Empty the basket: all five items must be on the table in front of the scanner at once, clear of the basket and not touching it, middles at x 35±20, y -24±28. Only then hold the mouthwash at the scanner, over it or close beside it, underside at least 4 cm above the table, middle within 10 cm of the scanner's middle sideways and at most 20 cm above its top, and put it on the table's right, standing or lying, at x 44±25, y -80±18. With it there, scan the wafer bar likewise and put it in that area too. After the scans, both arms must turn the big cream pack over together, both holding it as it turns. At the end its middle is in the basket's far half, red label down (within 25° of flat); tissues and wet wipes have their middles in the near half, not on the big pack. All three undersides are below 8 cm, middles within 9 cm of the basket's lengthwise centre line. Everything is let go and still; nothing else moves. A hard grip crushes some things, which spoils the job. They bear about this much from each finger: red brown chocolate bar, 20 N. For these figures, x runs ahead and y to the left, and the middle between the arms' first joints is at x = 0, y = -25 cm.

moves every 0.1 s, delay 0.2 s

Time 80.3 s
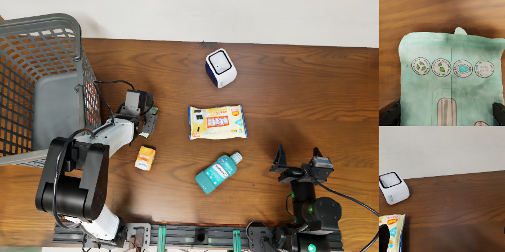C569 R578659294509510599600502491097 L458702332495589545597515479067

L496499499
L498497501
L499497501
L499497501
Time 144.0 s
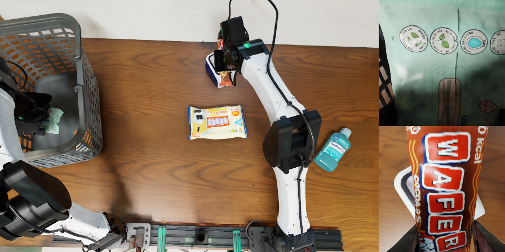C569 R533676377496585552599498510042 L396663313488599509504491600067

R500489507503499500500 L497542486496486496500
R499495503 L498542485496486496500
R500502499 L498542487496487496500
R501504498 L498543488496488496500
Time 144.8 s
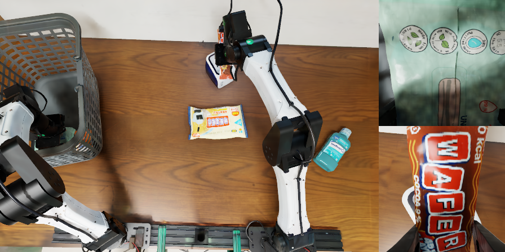C569 R533671380494582557599499512042 L395692308495600499484500599067

R546511496493507499500 L501514494499496498500
R544513494493506499500 L502512493498496498500
R539514493493505499500 L503510493498496498500
R538516491493505500500 L503510493498496498518
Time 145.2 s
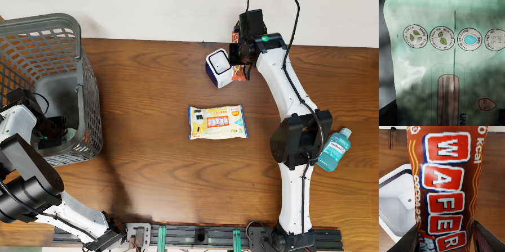C569 R547673380499585552600499504042 L394695308494600500483499599067

R538517491493505500500 L503510493498497498518
R539518490492505500500 L502508494498497498510
R539516490492505500500 L500502497
R539518489492505500500
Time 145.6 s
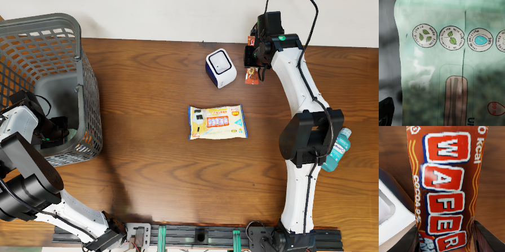C569 R559677379502588547600499498042 L395697307496600498482501598084

R537519490493505500500
R537519489493505500500
R537520486492505501500
R537523484491506501500
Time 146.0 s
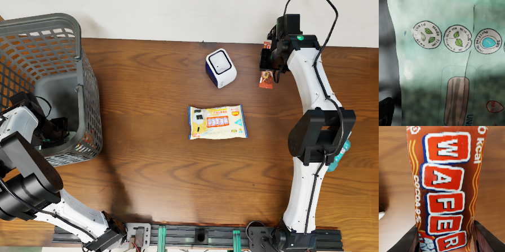C569 R575680376506591540600498490042 L395698306496600497480502598084

R537523482491506501500
R537523481492506501500
R536521480492505502500
R535520478492506502500
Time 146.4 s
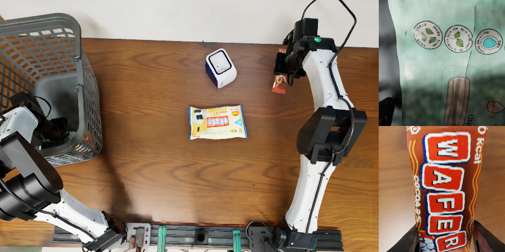C569 R589684372508594534598498483042 L395698306496600497480502598084

R535519478492506502500
R534520477491506503500
R533520476492506503500
R534519477493506503500
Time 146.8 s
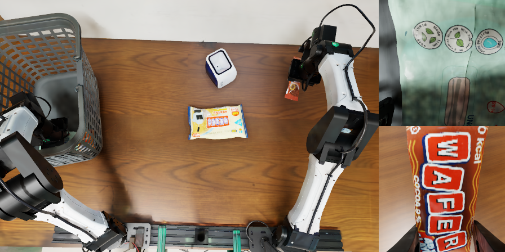C569 R602688366509596527597498475042 L395698306496600497480502598084

R533516476493506503500
R532517474493506503500
R531519473493506503500
R530518473493506503500
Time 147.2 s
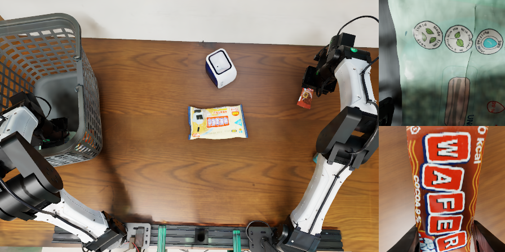C569 R615692359509598520594499467042 L395698306496600497480502598084

R528518473493505503500
R523517475493505504500
R517515478494504503500
R509518485496502503500
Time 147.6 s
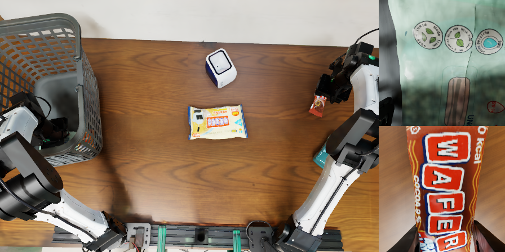C569 R627695352508599515591499459042 L395698306496600497480502598084

R502519491497500502500
R498521493497499502500
R497521494498500502500
R497519494
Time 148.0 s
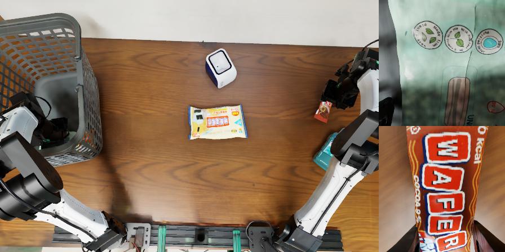C569 R631698348507599512590499457042 L395698306496600497480502598084

R498518493
R498517493
R498516493497500502500
R498514494497500502500
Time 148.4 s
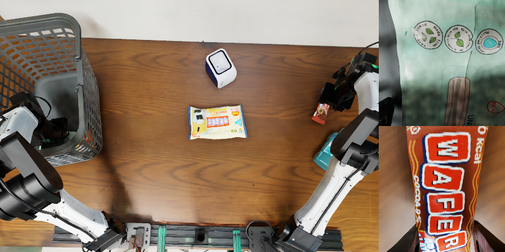C569 R632702347507599512590499457042 L395698306496600497480502598084

R498511495
R498508496499500501518
R498505497499500501518
R498505496499500501510
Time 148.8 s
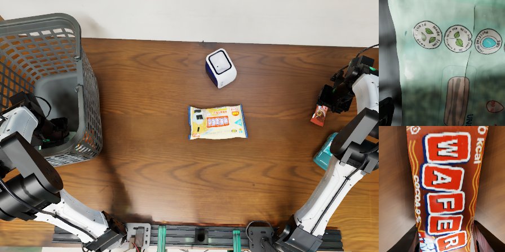C569 R632705347506599511590499457046 L395698306496600498480502598084

R498505496
R497505496
R497505496
R498503497
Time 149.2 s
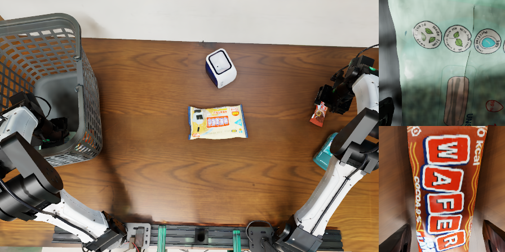C569 R632705347506599511590499457059 L395698306496600498480502598084

R499502498
R499502498
R499502498
R499502498
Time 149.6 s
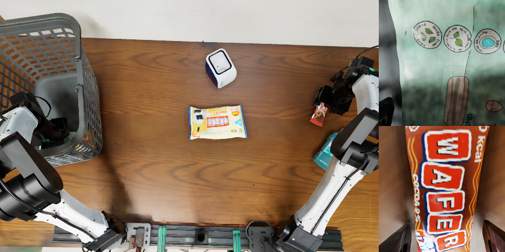C569 R631706346505599511590500457059 L395698306496600498480502598084

R499502498
R499502498
R498502498
R499502498
R498502498
R498502498
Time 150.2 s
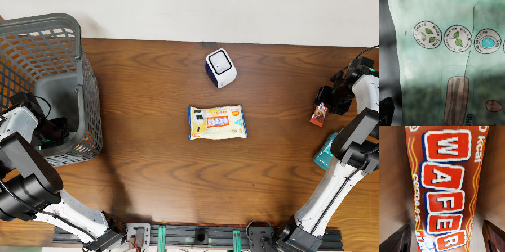C569 R631706346505599511590500457059 L395698306496600498480502598084

R498478497 L501476502501501500500
R498453495 L502452503
R496447500502499502500 L501441513506505501500
R499444516511498500500 L498442525512508504500
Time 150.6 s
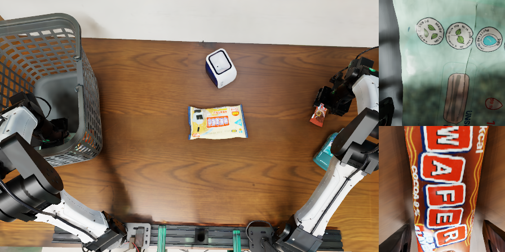C569 R629705343502600505590500457059 L396695304498600495480505598084

R495447517512498502500 L504451524511511502500
R495451515511498502500 L506467518507510500500
R490456517513497505500 L508467520508511500500
R485460516514496508500 L511462521508512500500
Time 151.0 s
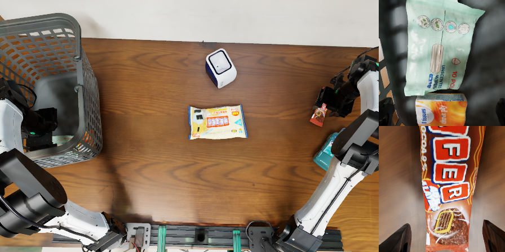C569 R626700340497600501590503457059 L396678307496600503483497599084

R478462512513496511500 L512455523510514501500
R481467509511496510500 L509461521510512502500
R479471507511496511500 L511462520510512501495
R477473506510496512500 L514461518509513500495
